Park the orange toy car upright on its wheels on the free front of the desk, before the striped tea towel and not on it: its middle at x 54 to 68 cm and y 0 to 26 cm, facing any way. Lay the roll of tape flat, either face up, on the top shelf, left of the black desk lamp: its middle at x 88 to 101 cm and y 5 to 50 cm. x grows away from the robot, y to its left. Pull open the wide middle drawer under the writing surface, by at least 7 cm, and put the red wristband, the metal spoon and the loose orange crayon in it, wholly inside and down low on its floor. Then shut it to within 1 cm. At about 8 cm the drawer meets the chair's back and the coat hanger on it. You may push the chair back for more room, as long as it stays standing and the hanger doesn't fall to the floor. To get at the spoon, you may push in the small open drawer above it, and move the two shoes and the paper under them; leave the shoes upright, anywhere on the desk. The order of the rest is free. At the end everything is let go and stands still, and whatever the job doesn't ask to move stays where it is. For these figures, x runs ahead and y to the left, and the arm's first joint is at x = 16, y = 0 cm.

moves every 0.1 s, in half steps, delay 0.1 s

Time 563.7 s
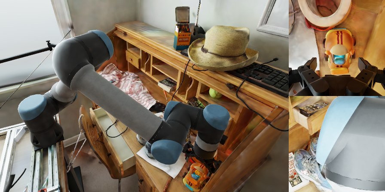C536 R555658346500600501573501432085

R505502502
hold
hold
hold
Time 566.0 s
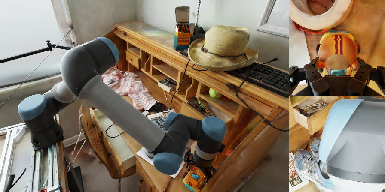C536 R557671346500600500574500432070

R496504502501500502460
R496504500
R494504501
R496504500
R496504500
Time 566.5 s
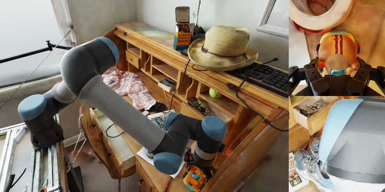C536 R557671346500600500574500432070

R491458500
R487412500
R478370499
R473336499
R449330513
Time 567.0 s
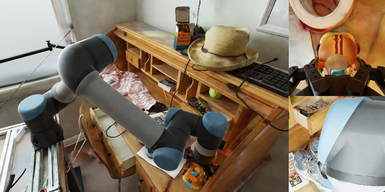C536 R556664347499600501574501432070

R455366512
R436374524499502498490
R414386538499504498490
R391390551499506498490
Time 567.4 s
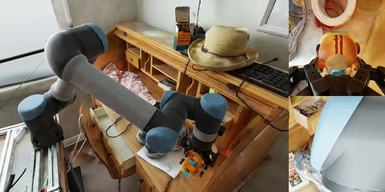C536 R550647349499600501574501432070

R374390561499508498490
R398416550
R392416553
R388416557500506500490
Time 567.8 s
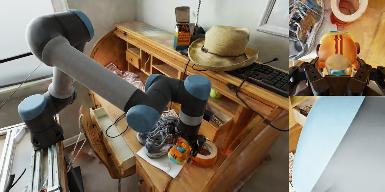C536 R538635355500600500572500430070

R378408564
R367400569500506500490
R396422556
R391420556500506500490
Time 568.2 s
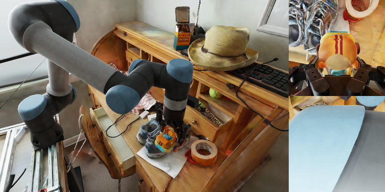C536 R524625362500600501570501429070

R389418559
R376410565499506498490
R365402570499506498490
R393424555
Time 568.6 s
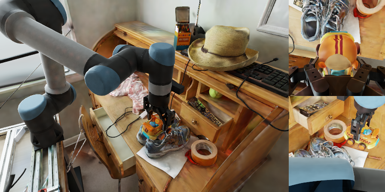C536 R511615369500600501569501427070

R390422556500506500490
R422444541
R443462529
R466476518
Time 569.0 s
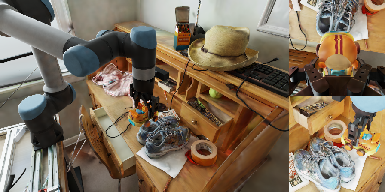C536 R499606375500600500567500426070

R481488511
R490492507
R493496503
R495496503
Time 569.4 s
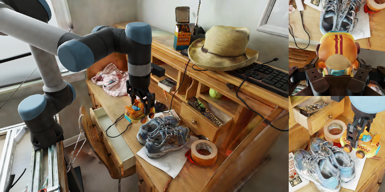C536 R496604376500600501566501425070

hold
hold
hold
hold
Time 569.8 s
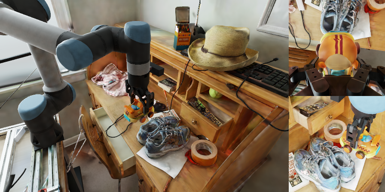C536 R495604377500600500566500425070

hold
R504508509
R511524537
R520550579500502500490
R525580632500504500490
R522612688500508500490
R509638739500510500490
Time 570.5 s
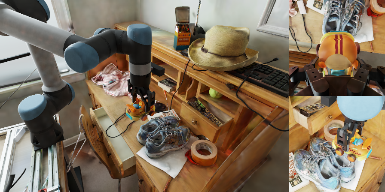C536 R497608385500600500566500425070

R502614700500508500490
R479630729500508500490
R450642751498510501490
R454616703498508501490
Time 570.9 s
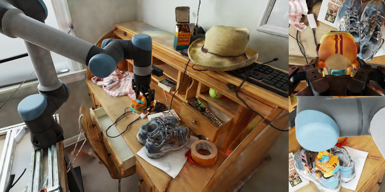C536 R497623412500600500563500422070

R424630728498510501490
R437596667500506500490
R407612692500508500490
R376622706501508502490
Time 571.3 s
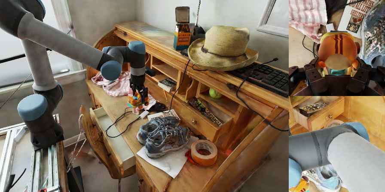C536 R490637437500600500560500420070

R393600668501508502490
R367606673501508502490
R353604662500508500490
R343602651500508500490
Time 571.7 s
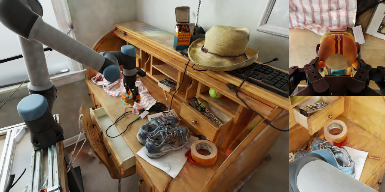C536 R477650459500600500558500418070

R351592630500508500490
R380572597
R418548561
R450530535
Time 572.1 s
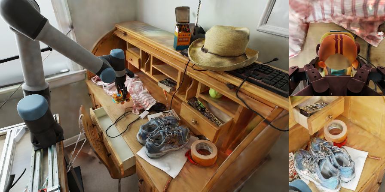C536 R460660476500600500555500416070

R475518516
R488510508
R495506503
R496506502
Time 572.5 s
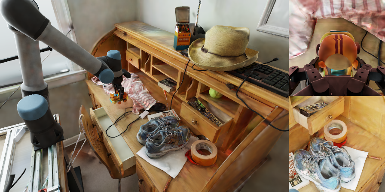C536 R455663479500600500554500416070

R498504501
hold
hold
hold
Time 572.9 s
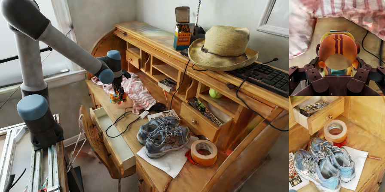C536 R455663479500600500554500416070

hold
R500512500
R500522500
R500534500
R500542500
R500546500
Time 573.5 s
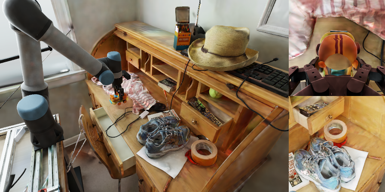C536 R455666479500600500554500416070

R500536500500500500515
R500524500500500500515
R500514500500500500515
R500506500500500500515
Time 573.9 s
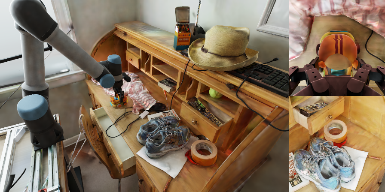C536 R455670479500600500554500416070

R500502500500500500515
hold
hold
hold
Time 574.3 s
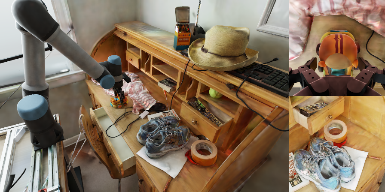C536 R455671479500600500554500416085

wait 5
R503452501
R502404499
R510366480501500497460
R519344460505500496460
R531348426506500490460
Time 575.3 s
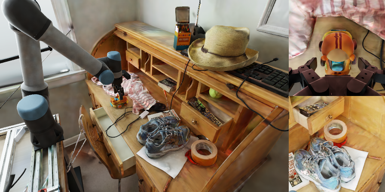C536 R455662478500600500554500416085

R544360395509500487490
R551374374510500484460
R542410396507500488462
R543416389509500487475
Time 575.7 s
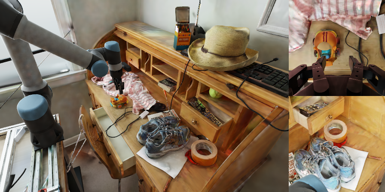C536 R460645467505600503554500416047

R545418384509500487479
R550412371510500484485
R555404359510500484495
R557400354511500481500
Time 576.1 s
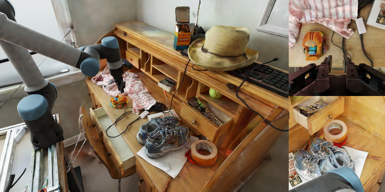C536 R465634453511599507554500416024

R544424387509500487500
R543422385509500487500
R546418381508500485500
R553410369510500484500
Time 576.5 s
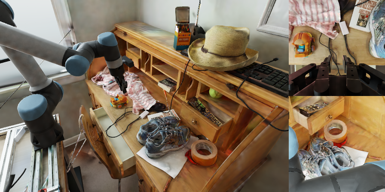C536 R471624438517598511554500416024

R557402358511500481500
R546422390508500485500
R547418385508500485500
R548416382508500485500
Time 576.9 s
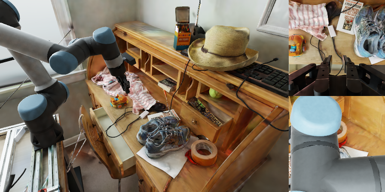C536 R477614423523596515555500416024

R553406369510500484500
R559400357511500481500
R546420387508500485500
R547418385508500485500
